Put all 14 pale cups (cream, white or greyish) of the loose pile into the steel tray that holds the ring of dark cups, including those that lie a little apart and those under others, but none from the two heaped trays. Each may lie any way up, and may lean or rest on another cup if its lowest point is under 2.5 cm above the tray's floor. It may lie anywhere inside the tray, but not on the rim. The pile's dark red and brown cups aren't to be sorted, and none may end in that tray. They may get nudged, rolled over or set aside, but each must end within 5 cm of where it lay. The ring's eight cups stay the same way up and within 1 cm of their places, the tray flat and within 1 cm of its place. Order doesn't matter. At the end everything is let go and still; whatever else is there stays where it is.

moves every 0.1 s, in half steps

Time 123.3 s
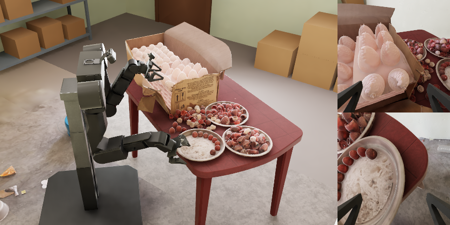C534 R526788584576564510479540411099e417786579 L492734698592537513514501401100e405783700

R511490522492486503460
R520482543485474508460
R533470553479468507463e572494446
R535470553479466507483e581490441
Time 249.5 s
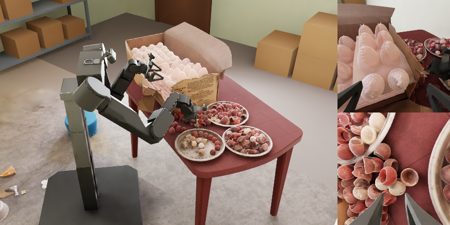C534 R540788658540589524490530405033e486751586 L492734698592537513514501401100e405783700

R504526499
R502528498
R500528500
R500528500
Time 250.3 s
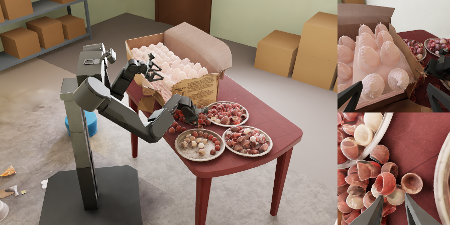C534 R542793658540589523489529405033e485752588 L492734698592537513514501401100e405783700

R496512497
R496512497
R496510497
R496508497
R498504500
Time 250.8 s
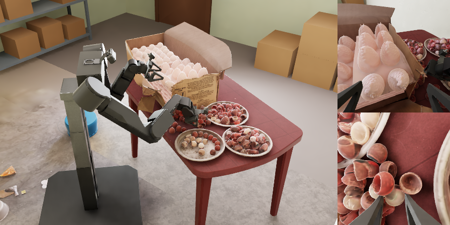C534 R542794658539589523489529405033e485752588 L492734698592537513514501401100e405783700

hold
R498502500500500500495
R498502500500500500495
R498502500500500500492
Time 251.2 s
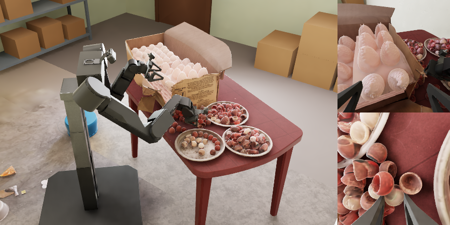C534 R542794658539589522489529405029e485752588 L492734698592537513514501401100e405783700

R500502500500500500492
R500500500500500500495
R500500500500500500495
R502484502500500500506
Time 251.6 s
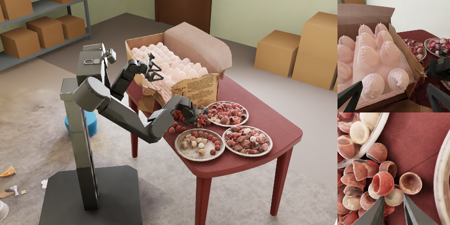C534 R542794658539589523489529405028e485752588 L492734698592537513514501401100e405783700

R504466503
R502448502
R502434500501498494500
R498430498499496492500
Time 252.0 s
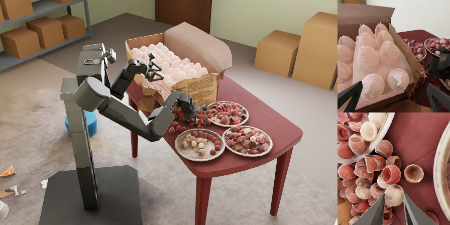C534 R539787660536590524487530405028e487750588 L492734698592537513514501401100e405783700

R499432492497496492500
R508456483497498492500
R514476484497500492500
R510492485
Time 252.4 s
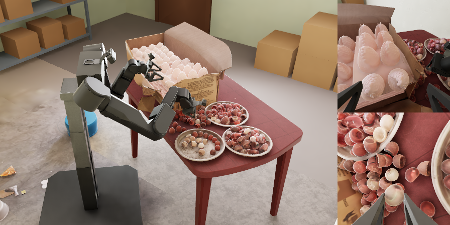C534 R538781660537590524489530405028e489746587 L492734698592537513514501401100e405783700

R512494486
R510496487
R510496485
R510494489
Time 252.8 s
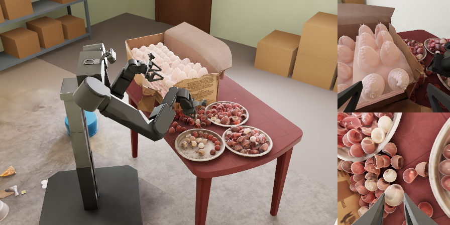C534 R538781659538590523489529405028e490746587 L492734698592537513514501401100e405783700

R507494493
R504494499
hold
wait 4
R510488475500498502500
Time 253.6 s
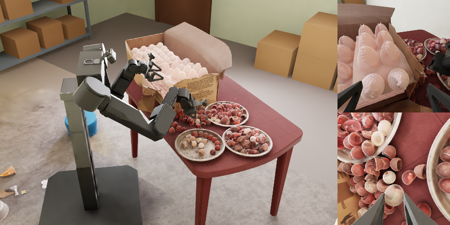C534 R539780658538589523489529405028e490745585 L492734698592537513514501401100e405783700

R517476448499496504500
R521478450
R519484452500498502500
R510490455501494506500
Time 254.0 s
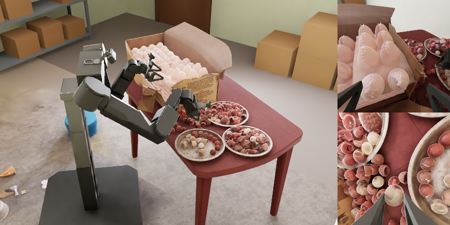C534 R543777648536590523490528404028e493742576 L492734698592537513514501401100e405783700

R518482444501494504500
R529490425499498504500
R524496429499496504500
R519500438501496506500
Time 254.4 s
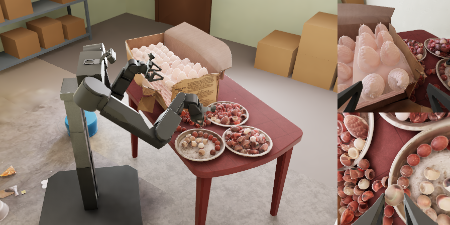C534 R547776635532592523494526404028e494739564 L492734698592537513514501401100e405783700

R523500435501498504500
R528500431501498504500
R526502433501500506500
R526510429501500506500
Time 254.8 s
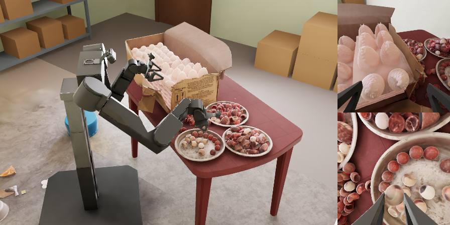C534 R551777622529593523498525403028e492737554 L492734698592537513514501401100e405783700

R526516431501500506500
R526522429501502506500
R517536452501502508500
R506546471501502508500
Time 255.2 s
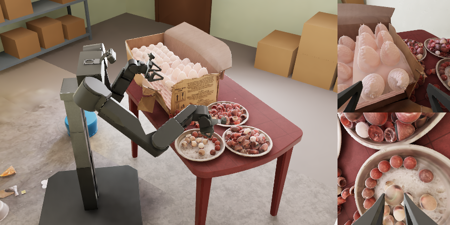C534 R555779612527593523499524403028e491736548 L492734698592537513514501401100e405783700

R498552488503500508500
R497544490503502506500
R499532492501504506500
R498526498
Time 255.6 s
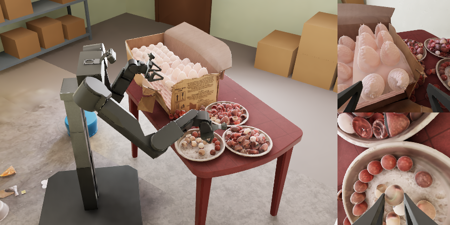C534 R555786610525594523499524403028e489738547 L492734698592537513514501401100e405783700

R497524504
R493528505
R493528505
R493526505
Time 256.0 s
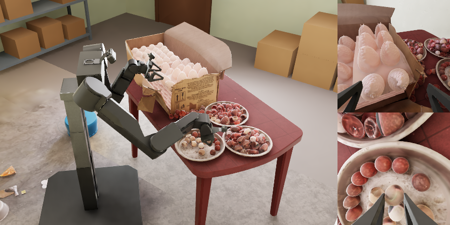C534 R556789608525594522499523403028e489739547 L492734698592537513514501401100e405783700

R495522507
R494516511506500503500
R494512513506500503500
R492508513505502505514
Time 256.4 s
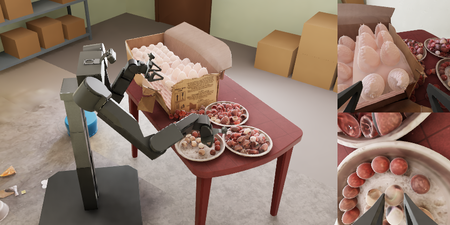C534 R556791608525594522499523403028e488740547 L492734698592537513514501401100e405783700

R494508511503502505509
R494508513504500503505
R494506511
R495504509
